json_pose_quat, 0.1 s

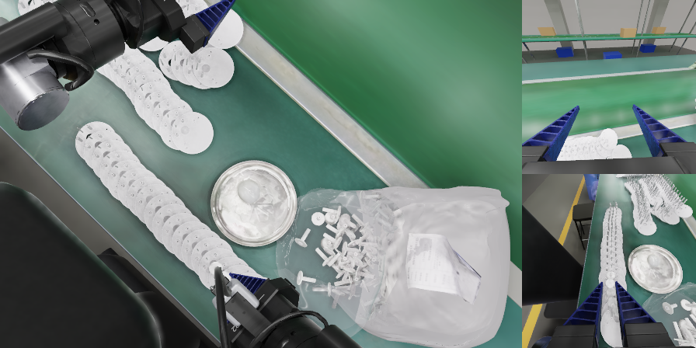R 159 -74 59, -3 75 -66, 100 3 -1, 25. L 440 217 217, 95 -14 -28, -15 -99 0, 103. Camera 203 -99 1002, 11 10 -99, 68 -73 0
{"right": {"position": [0.159, -0.074, 0.059], "rotation": [0.299, -0.638, -0.651, -0.282], "gripper": 0.025}, "left": {"position": [0.440, 0.217, 0.217], "rotation": [0.046, 0.797, -0.059, 0.599], "gripper": 0.103}}

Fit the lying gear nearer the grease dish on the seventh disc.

{"right": {"position": [0.180, -0.081, 0.073], "rotation": [0.260, -0.728, -0.593, -0.225], "gripper": 0.026}}
